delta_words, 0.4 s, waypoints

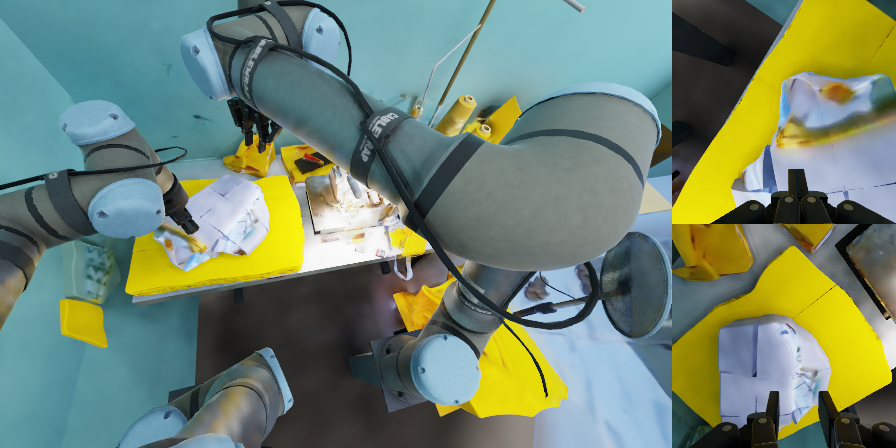R -157 443 472, -17 97 -16, 89 8 -45, 34. L -303 561 288, 0 100 -1, -72 0 70, 0. Camera 740, 9 86 50, 99 -10 0

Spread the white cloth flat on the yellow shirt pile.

R right 25 up 16 near 5 tipaway 3 ccw 3 tipright 1 close 1 L right 15 down 6 near 12 cw 1
